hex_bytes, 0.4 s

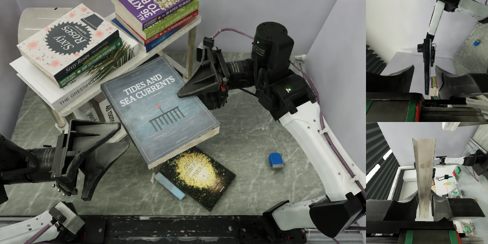R 20 471 343, -98 3 -19, 5 100 -7, 25. L -97 467 240, 99 -10 6, 11 99 -4, 58. Camera 957, 3 86 52, 100 -4 0

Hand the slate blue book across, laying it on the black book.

800800800800800800D6077A7C99068287A48144FE
